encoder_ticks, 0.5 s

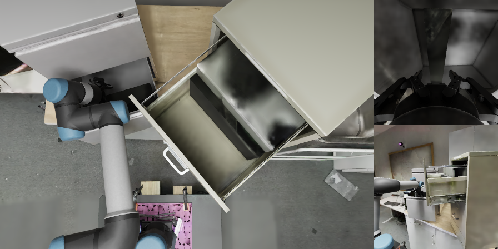R joints -168 -76 86 -106 -114 263, 588 156 291, 16 -38 -91, 95 30 4, 76. Camera 290 -143 1414, 17 0 -99, 0 -100 0
133,1185,3032,847,753,5045,76

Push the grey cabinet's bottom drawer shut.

62,816,3333,605,968,4988,6
